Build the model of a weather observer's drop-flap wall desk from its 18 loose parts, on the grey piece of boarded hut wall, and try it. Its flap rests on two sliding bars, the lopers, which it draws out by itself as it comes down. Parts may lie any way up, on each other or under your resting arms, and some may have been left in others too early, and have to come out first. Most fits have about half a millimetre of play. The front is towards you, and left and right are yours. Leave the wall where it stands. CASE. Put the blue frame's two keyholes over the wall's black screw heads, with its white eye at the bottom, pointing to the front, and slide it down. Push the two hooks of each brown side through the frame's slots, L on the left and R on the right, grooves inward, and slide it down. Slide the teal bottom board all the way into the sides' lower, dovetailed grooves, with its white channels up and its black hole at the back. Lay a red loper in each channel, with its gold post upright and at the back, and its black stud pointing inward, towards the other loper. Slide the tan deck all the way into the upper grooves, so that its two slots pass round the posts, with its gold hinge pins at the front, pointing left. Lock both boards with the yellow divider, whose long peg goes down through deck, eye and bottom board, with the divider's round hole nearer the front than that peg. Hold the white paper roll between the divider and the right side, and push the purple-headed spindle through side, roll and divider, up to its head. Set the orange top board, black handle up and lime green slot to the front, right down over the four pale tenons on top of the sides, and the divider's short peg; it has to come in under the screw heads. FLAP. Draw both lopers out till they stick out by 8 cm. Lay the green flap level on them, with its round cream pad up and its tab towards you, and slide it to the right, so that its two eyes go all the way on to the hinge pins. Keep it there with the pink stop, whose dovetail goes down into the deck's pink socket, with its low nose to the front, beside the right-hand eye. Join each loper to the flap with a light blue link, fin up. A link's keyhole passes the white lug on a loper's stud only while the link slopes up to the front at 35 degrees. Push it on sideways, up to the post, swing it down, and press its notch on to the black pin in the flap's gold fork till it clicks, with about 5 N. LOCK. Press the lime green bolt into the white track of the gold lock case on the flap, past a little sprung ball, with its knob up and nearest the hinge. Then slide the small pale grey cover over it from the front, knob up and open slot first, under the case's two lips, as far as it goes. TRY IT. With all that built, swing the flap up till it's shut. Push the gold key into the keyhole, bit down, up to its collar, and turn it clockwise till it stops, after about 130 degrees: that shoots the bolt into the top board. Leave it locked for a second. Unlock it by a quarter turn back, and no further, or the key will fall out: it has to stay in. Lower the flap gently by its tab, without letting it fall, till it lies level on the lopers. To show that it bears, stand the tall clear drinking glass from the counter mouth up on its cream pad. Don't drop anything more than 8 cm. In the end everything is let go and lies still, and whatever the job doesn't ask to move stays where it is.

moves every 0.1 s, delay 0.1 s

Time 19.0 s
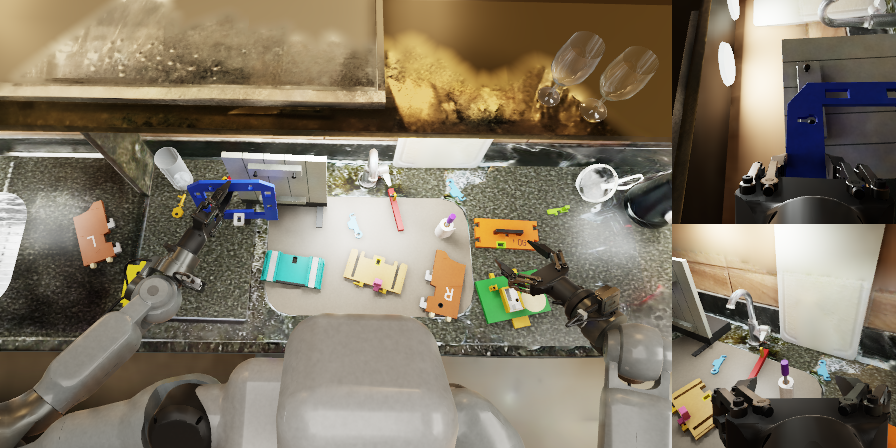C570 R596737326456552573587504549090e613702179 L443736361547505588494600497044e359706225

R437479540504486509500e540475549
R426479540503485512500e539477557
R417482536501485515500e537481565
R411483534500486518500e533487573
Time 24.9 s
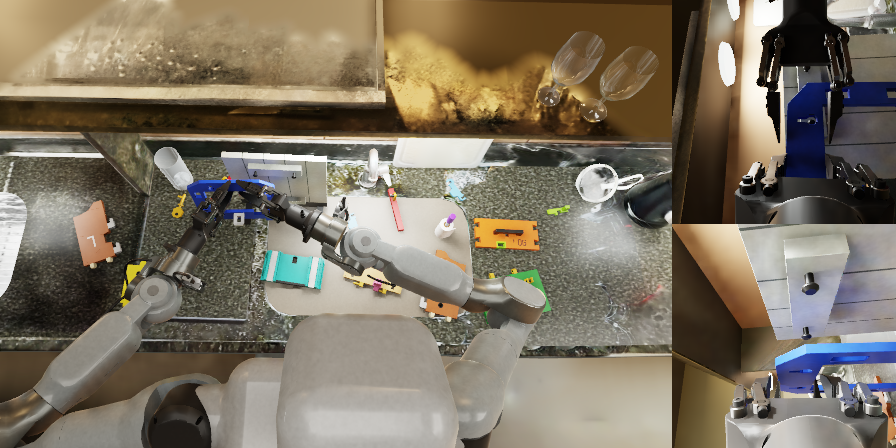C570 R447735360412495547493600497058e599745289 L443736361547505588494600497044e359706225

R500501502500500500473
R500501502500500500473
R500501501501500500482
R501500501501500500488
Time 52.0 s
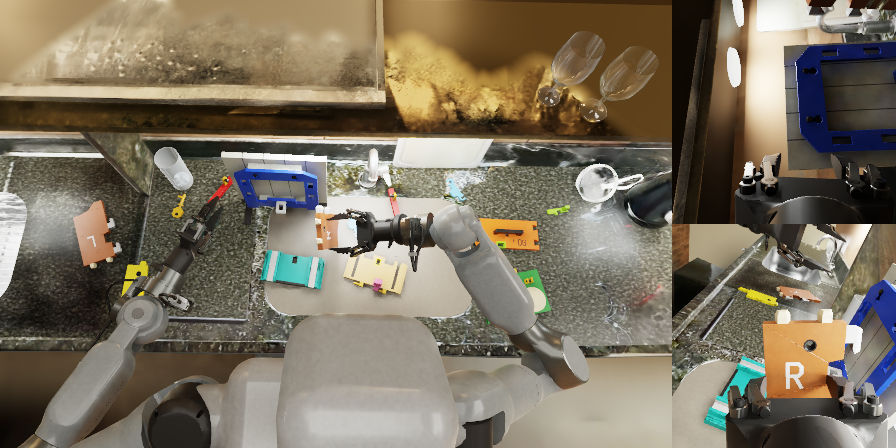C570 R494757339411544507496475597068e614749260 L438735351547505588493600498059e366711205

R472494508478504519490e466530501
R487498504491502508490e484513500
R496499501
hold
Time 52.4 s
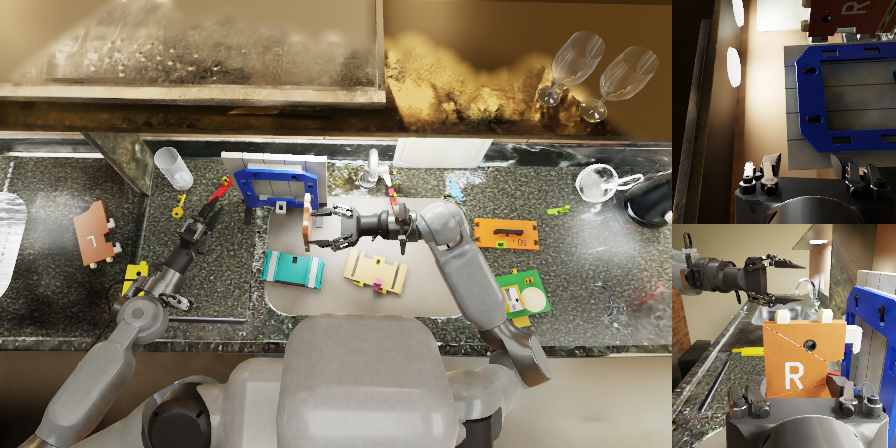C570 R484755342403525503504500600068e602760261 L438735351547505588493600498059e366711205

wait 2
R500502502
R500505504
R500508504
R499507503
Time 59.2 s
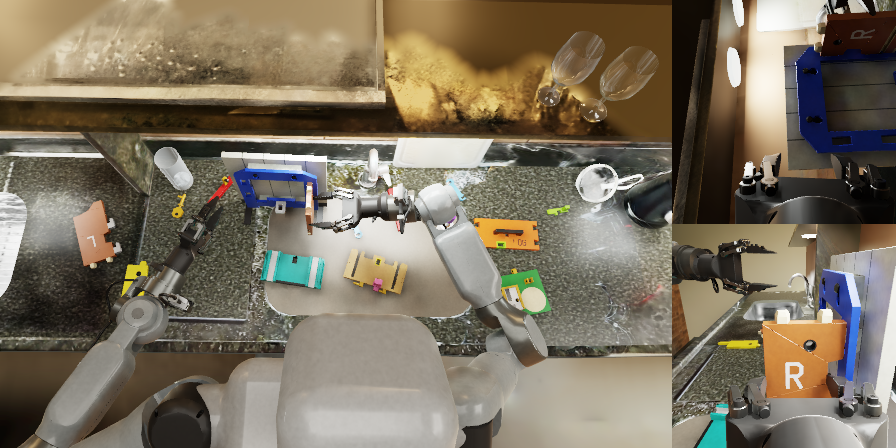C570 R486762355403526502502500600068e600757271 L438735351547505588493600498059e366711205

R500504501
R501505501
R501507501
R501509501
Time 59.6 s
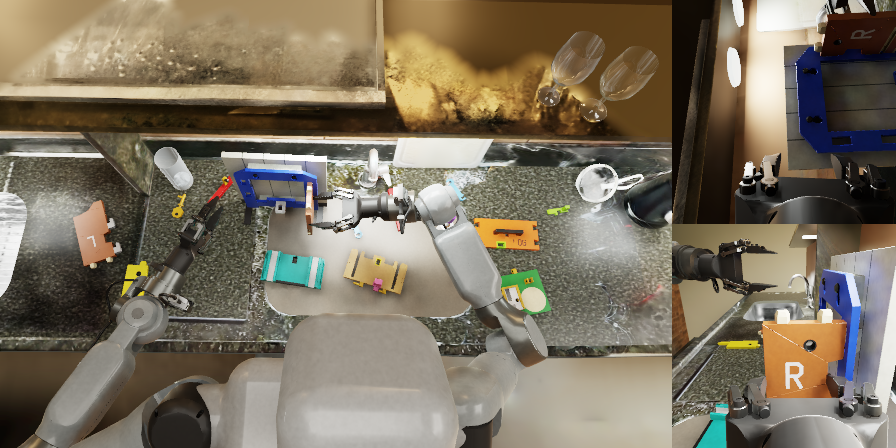C570 R486762355403525502502500600068e600757271 L438735351547505588493600498059e366711205

R501508501
R501509501
R501510500
R501511500
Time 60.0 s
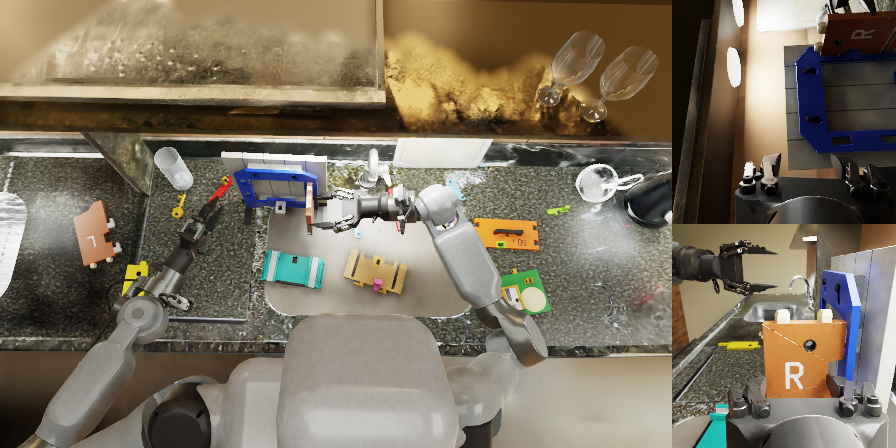C570 R486762355403524502502500600068e600757271 L438735351547505588493600498059e366711205

R501512500
R501509499
R501507499
R501505499
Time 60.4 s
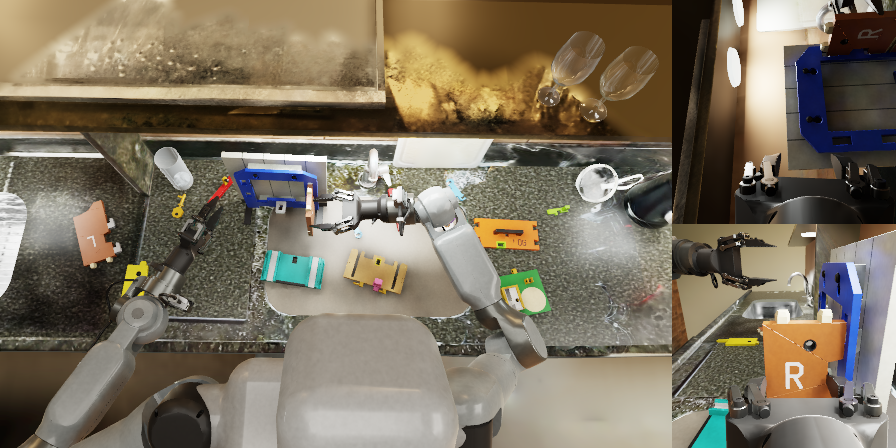C570 R486765355403525503503500600068e600757270 L438735351547505588493600498059e366711205

R501505499
R501504499
R501504499
R501504499
R501504499
R501504499
R501504499
R500502499
R500501499500499500490
R500501499500499500514
R500501499500500500509
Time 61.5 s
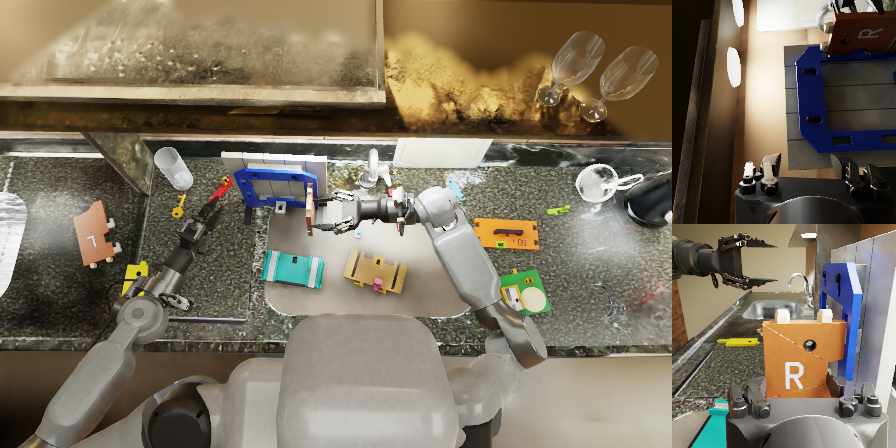C570 R486765355403525503503500600069e600758270 L438735351547505588493600498059e366711205

R500501499500500500506
hold
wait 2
R504495499
R509490499
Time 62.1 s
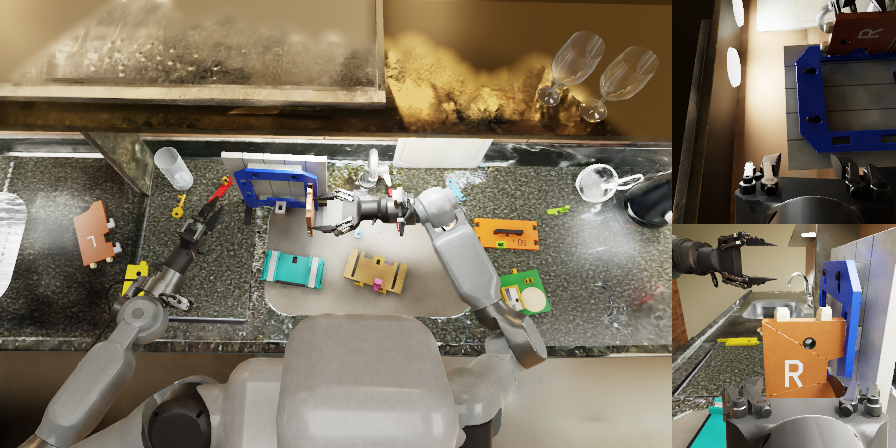C570 R486765355403525502503500600076e600757270 L438735351547505588493600498059e366711205

R519481500
R526475500
R524471501
R519471501e517483502
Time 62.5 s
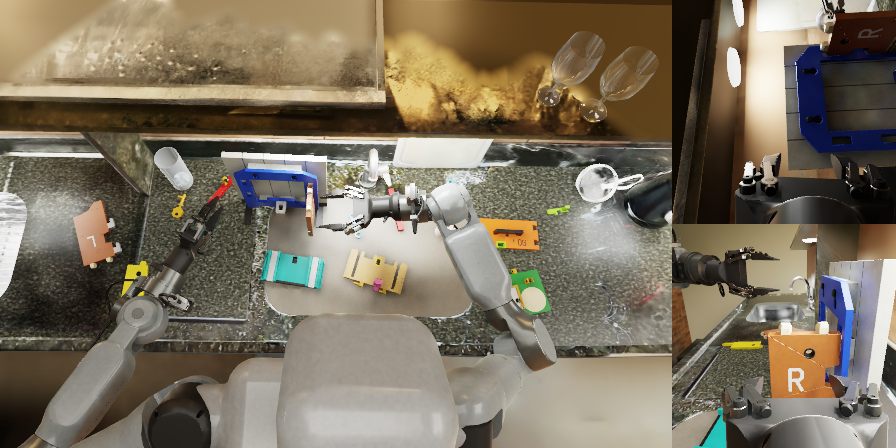C570 R493758354403525502502501600076e604754269 L438735351547505588493600498059e366711205

R515470501e516482504
R515472501
R509483501
R504492501
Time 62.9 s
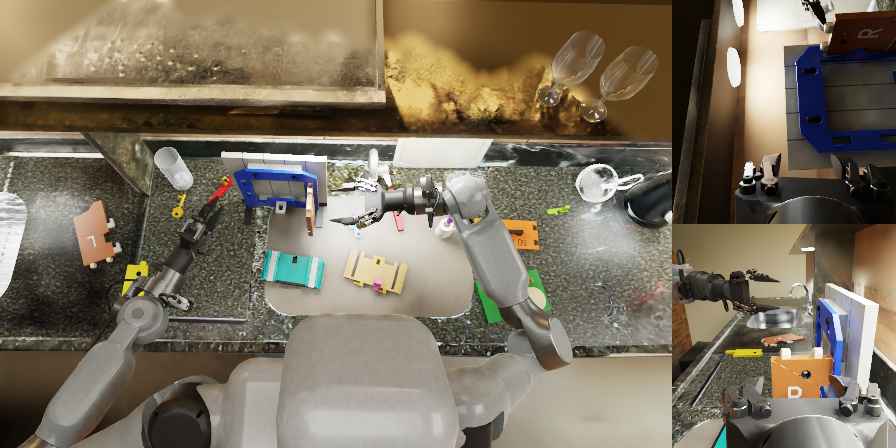C570 R499748354403525502502500600076e610749270 L438735351547505588493600498059e366711205

R501498500
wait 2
R500498500
hold
L496506501499501503500e499498501
L485525503496503512500e497492503
L466551506492504523500e493484508
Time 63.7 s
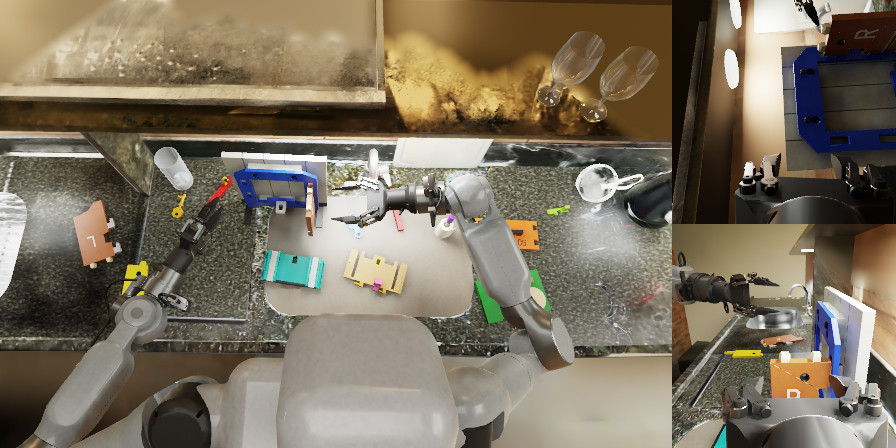C570 R499747354403525502502500600076e610748270 L437738351548508587489599496059e366710206

L442571507488505533500e491478512
L417582505484505540500e490475516
L391582502482504544500e489475520
L371572497480502546500e490476523
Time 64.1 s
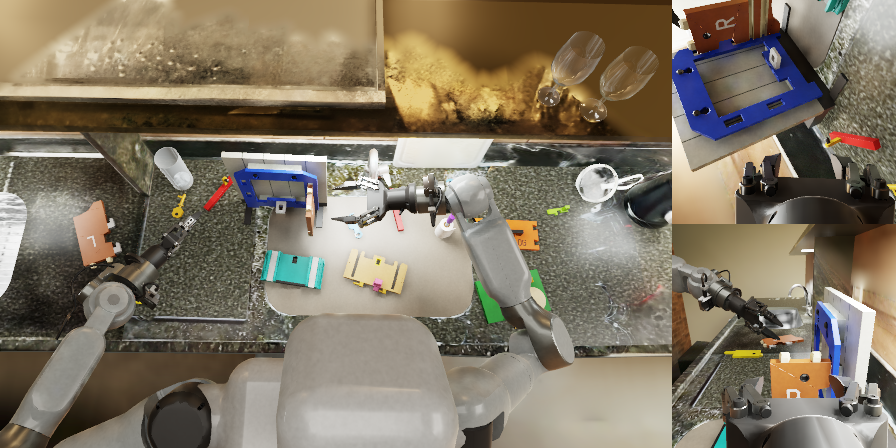C570 R499747354403525502502500600076e610748270 L411767351542549577442579482059e363702211

L360555492479500545500e491479524
L364534489480499541500e493484524
L378516488483497535500e494489522
L406504490487497526500e496492517
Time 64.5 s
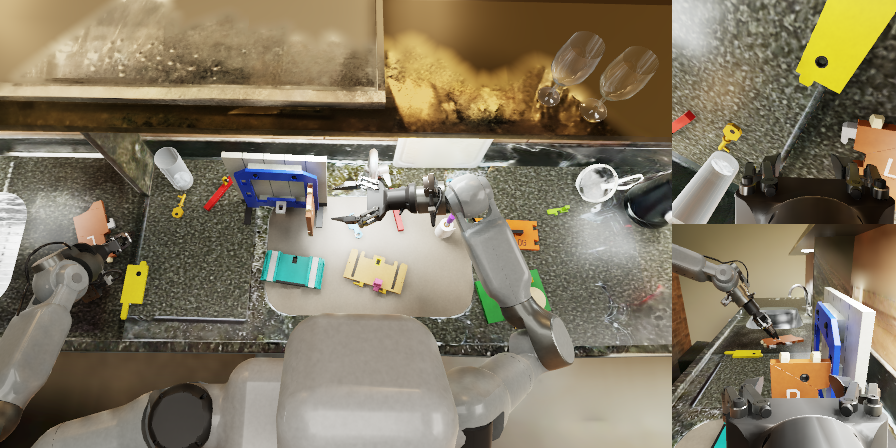C570 R499747354403525502502500600076e610748270 L357788346499583555408521467059e359694220

L444499494492498515500e498496511
L478498498497499506500e499498505
L496500500
hold
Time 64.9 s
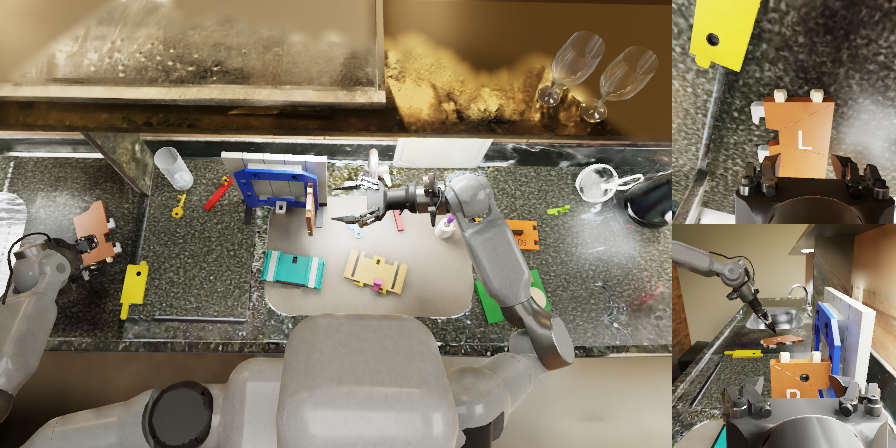C570 R499747354403525502502500600076e610748270 L337788343482587546407500463059e358692224

hold
hold
hold
L499506504500500500524
L498513506500500500524
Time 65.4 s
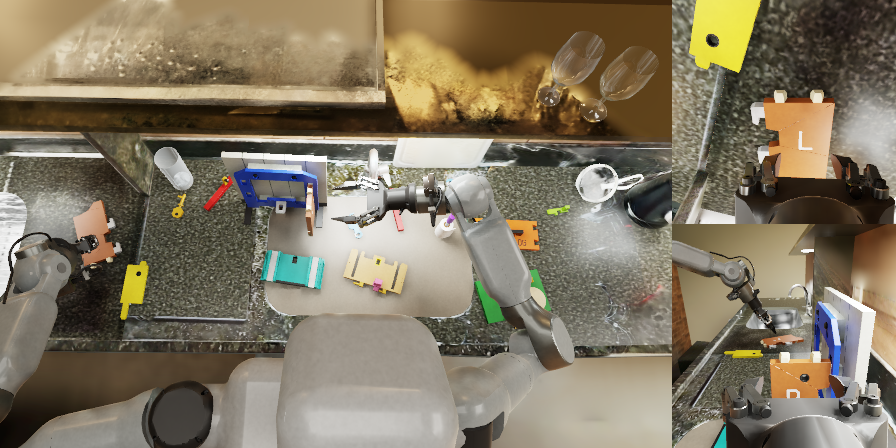C570 R499747354403525502502500600076e610748270 L337788344482587547407500464063e358692225

L498522505499500499516
L496527505
L496520503
L497512500
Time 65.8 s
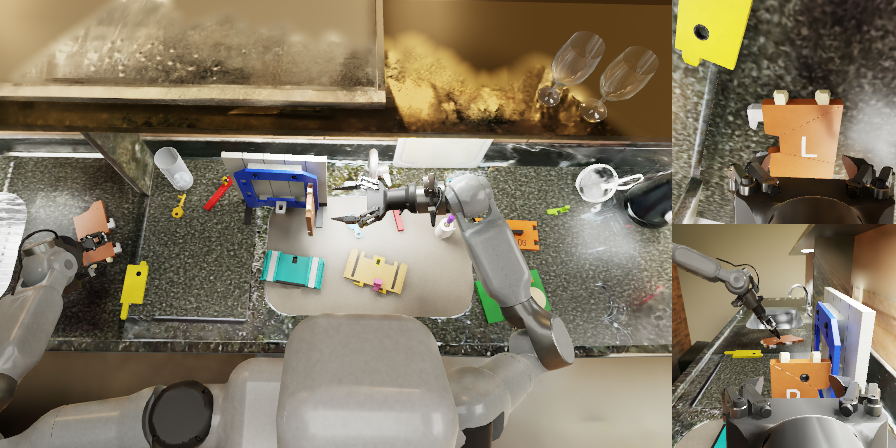C570 R499747354403525502502500600076e610748270 L336796347482587547407500464083e357693230

L499508500e500505501
L500508500e500506501
L499506502
L499506502
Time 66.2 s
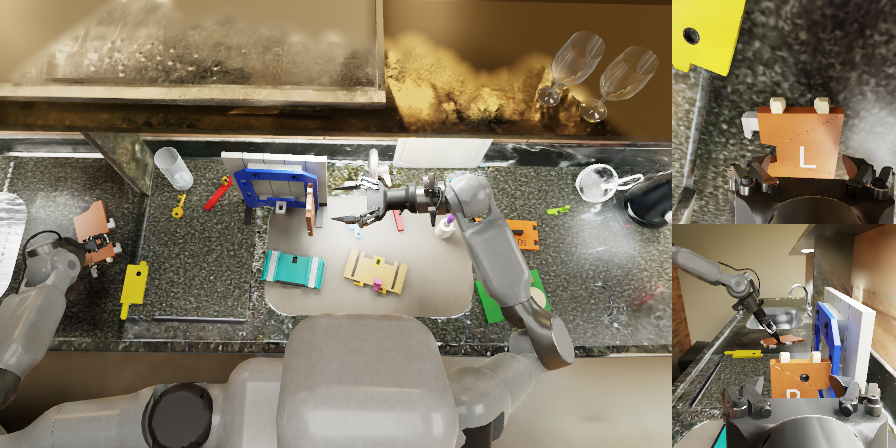C570 R499747354403525502502500600076e610748270 L336799347482587546407500464083e357694232

L499504501
L500502500
L500501500500500500473
L500501499500500500473
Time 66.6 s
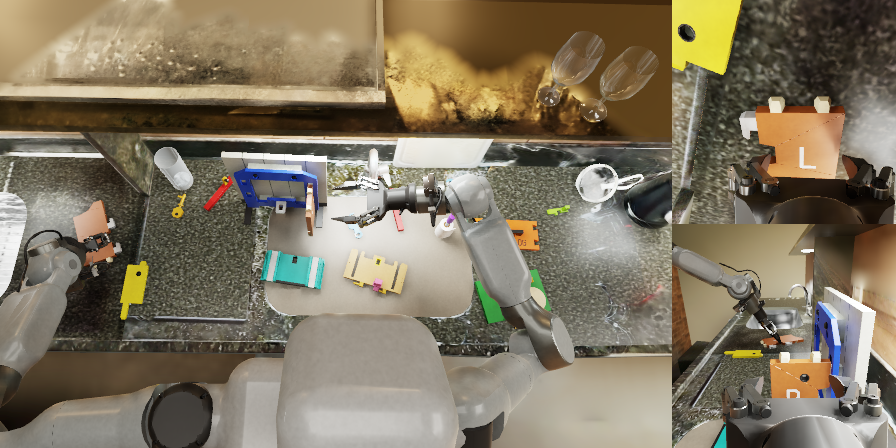C570 R499747354403525502502500600076e610748270 L335800348482587546407500464079e357694233

L500501499500500500482
L501502499500500500489
L501501499500500500489
L500501499500500500489
L500499499
L501496499
L501489499
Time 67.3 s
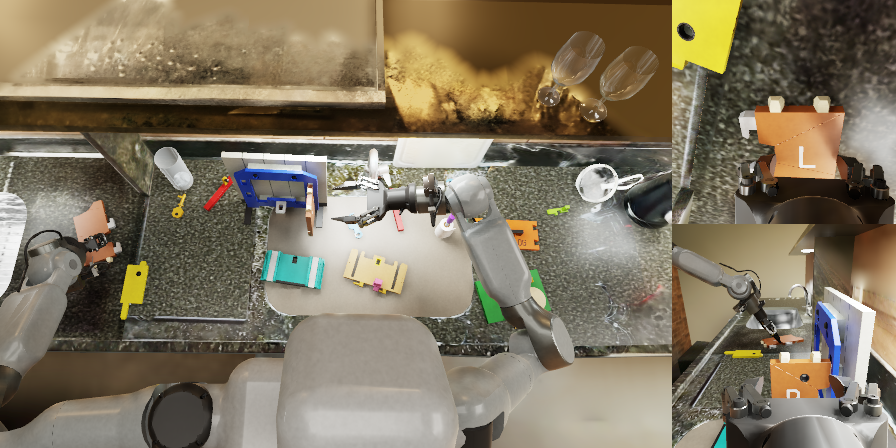C570 R499747354403525502502500600076e610748270 L335800348482587546407500464068e357694233

L500483500
L499465503
L499451503
L500464506
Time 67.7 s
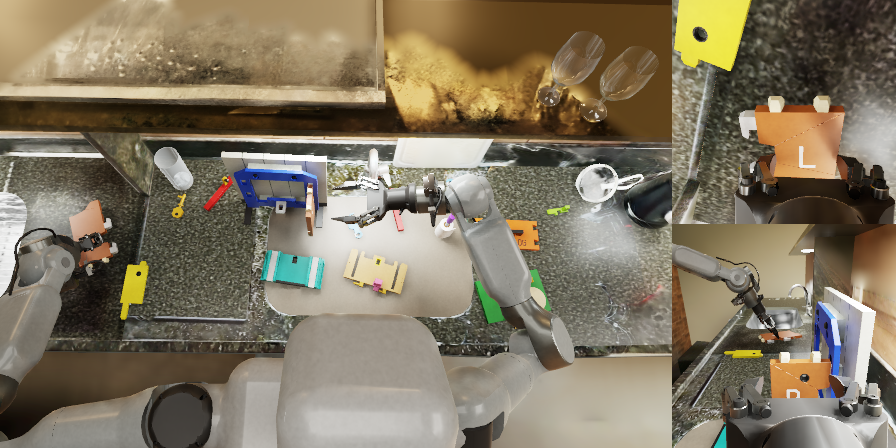C570 R499747354403525502502500600076e610748270 L335791346482588545407500464068e357695229

L501486505
hold
hold
hold
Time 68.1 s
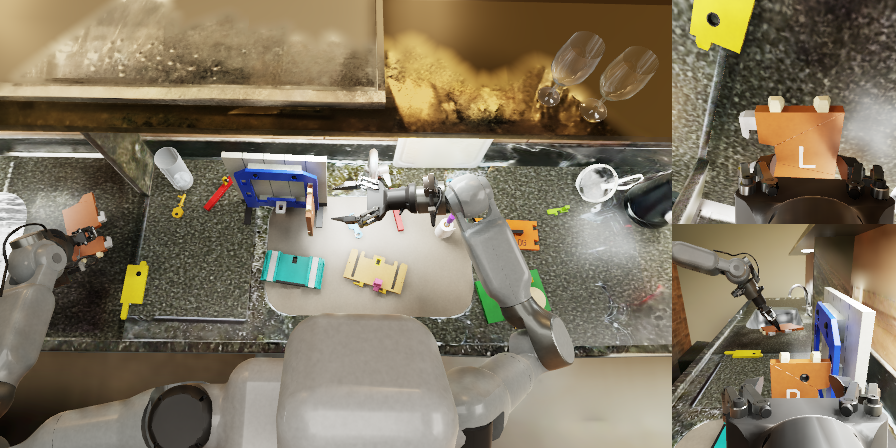C570 R499747354403525502502500600076e610748270 L335785348482587546407500464068e358695226

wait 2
L514495501502496498490
L528491501503492496490
L538489502504492495490
L539490500501492492490
L539492497499492490490
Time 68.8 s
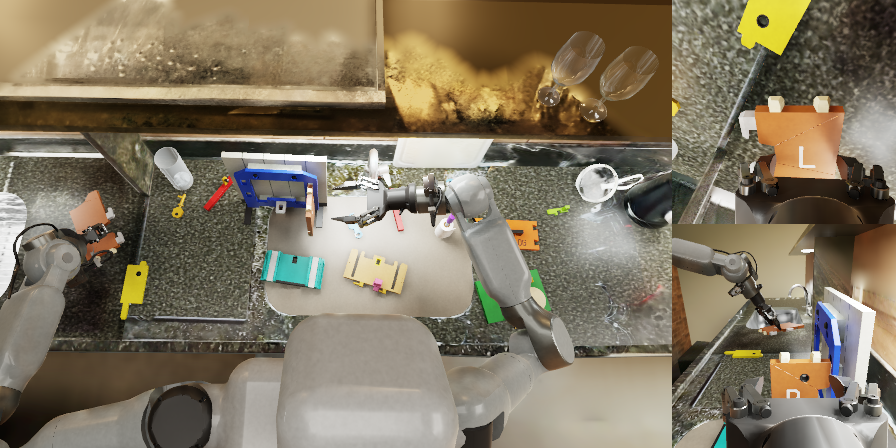C570 R499747354403525502502500600076e610748270 L346782347482587547412507453068e358696225

L532490500499494491490
L533492500497495490490
L534492499496494488490
L526493500497496491490
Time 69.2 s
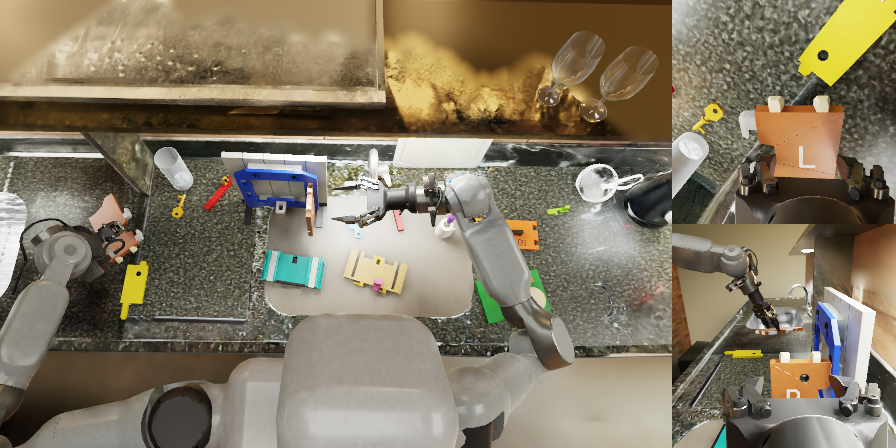C570 R499747354403525502502500600076e610748270 L360780345492591541420518443068e358696226

L525494499496496491490
L532494497493494488490
L521494500496496492490
L520495501496496491490
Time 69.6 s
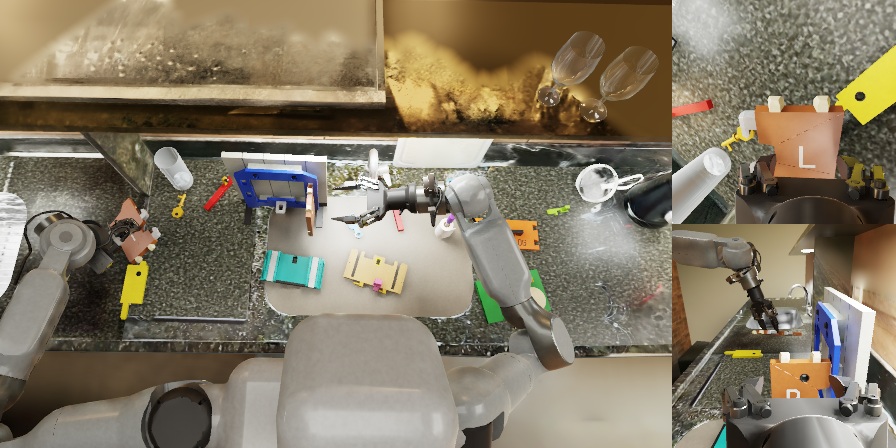C570 R499747354403525502502500600076e610748270 L373778343503594534428526436068e357696230

L528496496493494487490
L532493499492495486490
L531494498491495486490
L530495499491494486490
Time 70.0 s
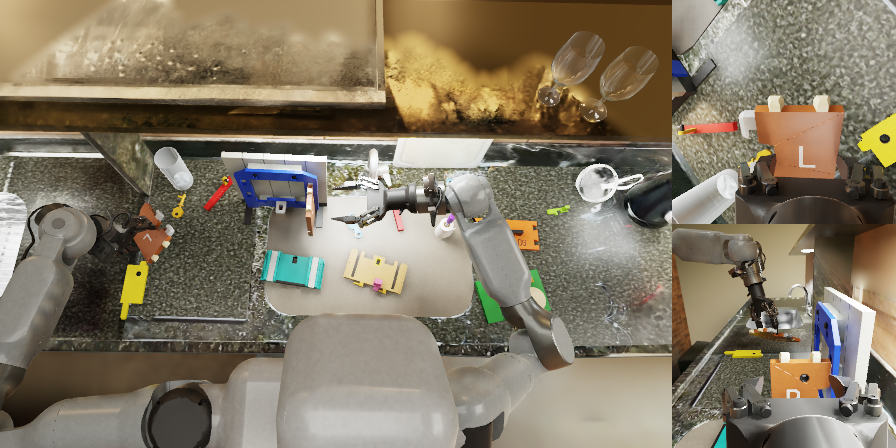C570 R499747354403525502502500600076e610748270 L386776341520595524438531428068e357696235

L530495498490494486490
L530495498490494486490
L529496499490494487490
L529497498489494487490
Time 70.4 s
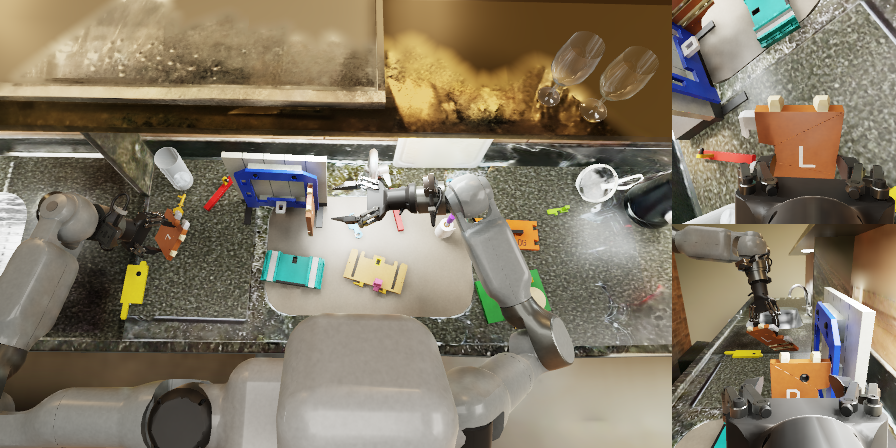C570 R499747354403525502502500600076e610748270 L400774340539591513452532418068e356694243

L530498498489495487490
L529498499489494487490
L529498499488494487490
L530497500488494487490
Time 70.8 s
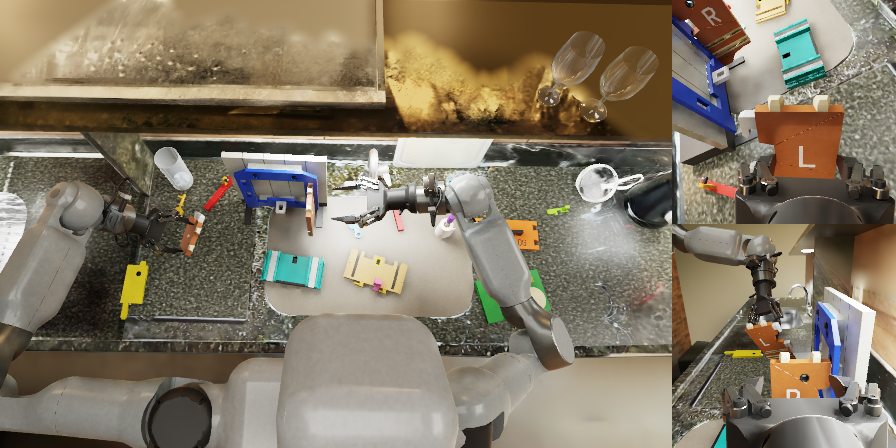C570 R499747354403525502502500600076e610748270 L414771340557582503465527410068e357693251

L531497501488494487490
L531496502488494487490
L531496503488493488490
L531495505488493489490
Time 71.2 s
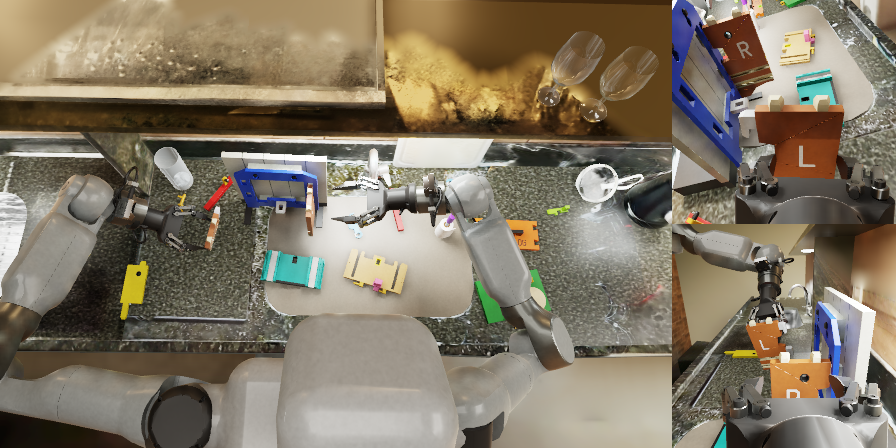C570 R499747354403525502502500600076e610748270 L428768340573569496478517404068e358693259

L531494507489494489490
L521497506493496493490
L516498507495496495490
L517495508495495495490
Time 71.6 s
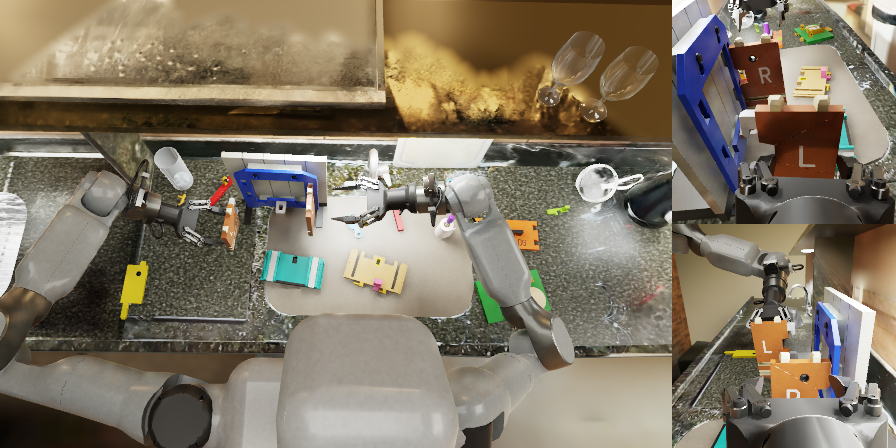C570 R499747354403525502502500600076e610748270 L439765343582557494488507401068e360694265

L516496507496496496490
L513497506497497497490
L511498505497498497490
L509498504498499498490
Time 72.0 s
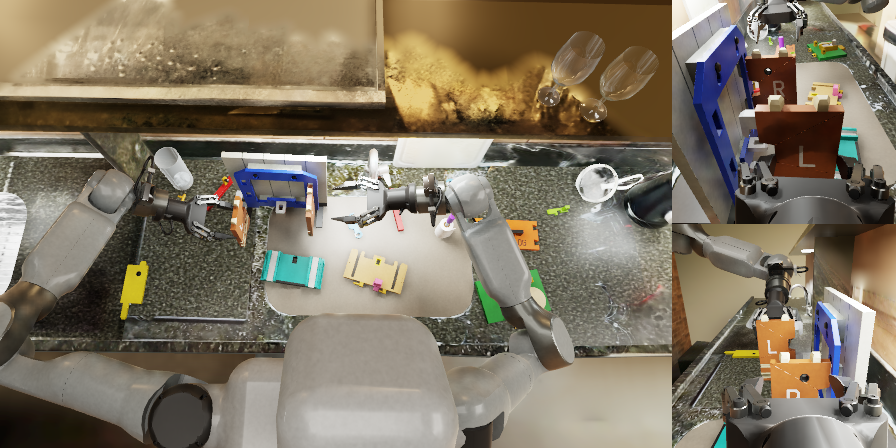C570 R499747354403525502502500600076e610748270 L445762346585552495493503400068e360694268

L506499504498498498490
L505499503
L502501504
L502500505
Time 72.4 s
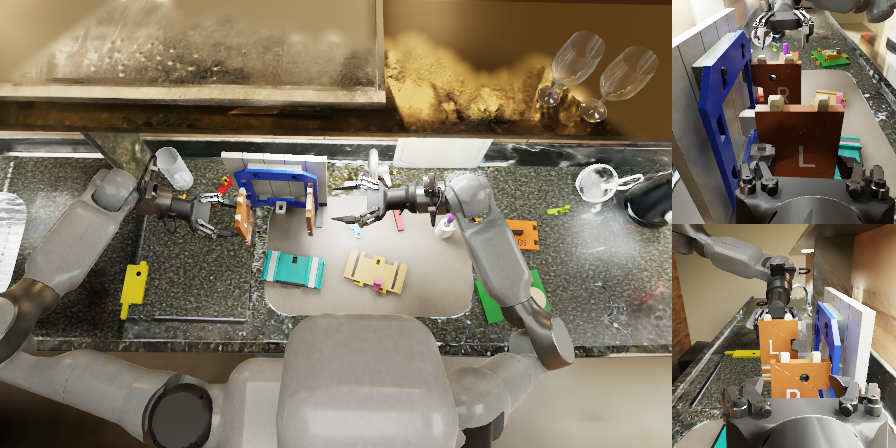C570 R499747354403525502502500600076e610748270 L447762347587550496495501400068e361694269

L501500506
L500501506
L500501505
L501501502
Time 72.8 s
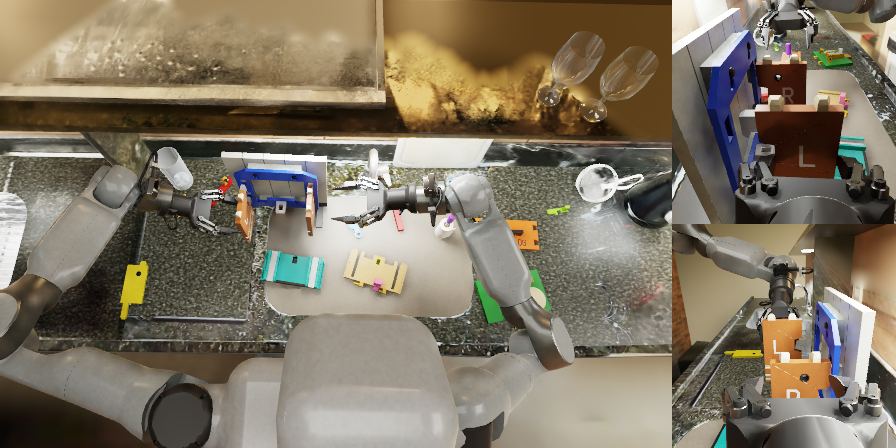C570 R499747354403525502502500600076e610748270 L447762349587550496495501400068e362694271

hold
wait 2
L500501502
L500501504
L499502504
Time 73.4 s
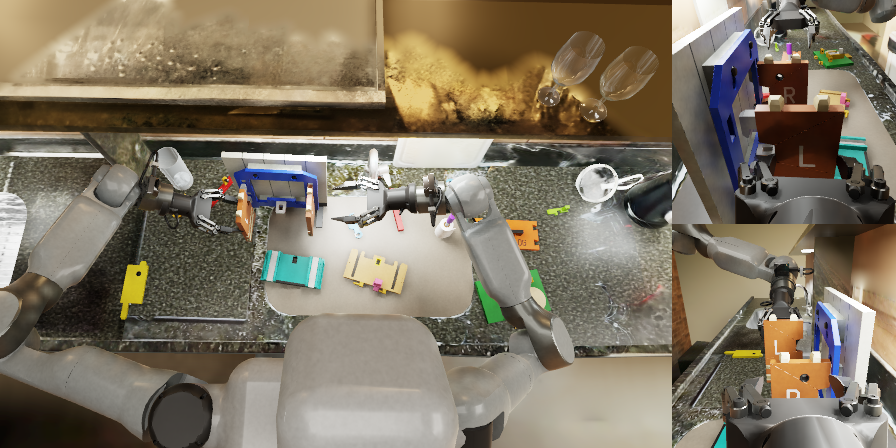C570 R499747354403525502502500600076e610748270 L447762349587550496495501400068e362694272

L499502504
L499502504
L499502504
L499501502
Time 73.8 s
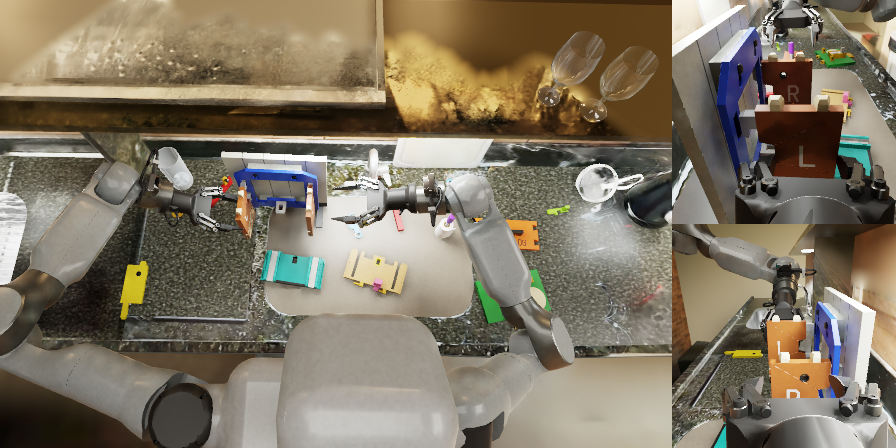C570 R499747354403525502502500600076e610748270 L447763351587550496495501400068e362695273

L499500502
hold
L500500502
L500500502e502496505
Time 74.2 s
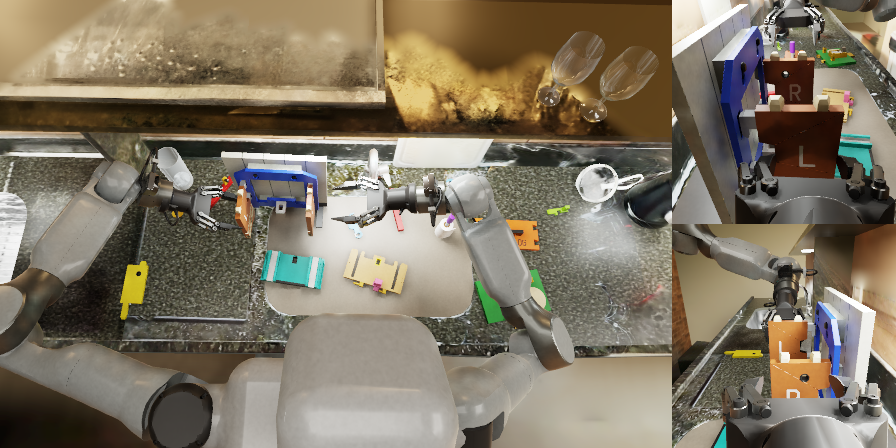C570 R499747354403525502502500600076e610748270 L447763352587550496495501400068e363694274

L500500502e502495505
L499501502
L500500503
L500500503
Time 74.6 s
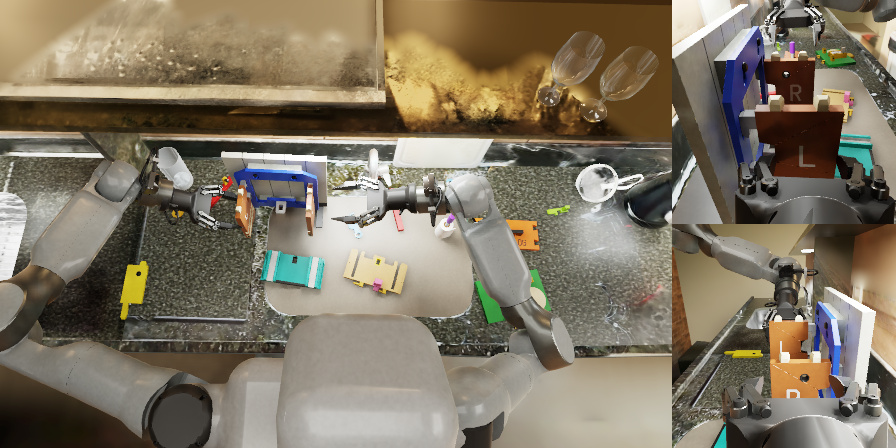C570 R499747354403525502502500600076e610748270 L447763352587550496495501400068e363693275

L500500503
L500500503
L500500502
L500500504
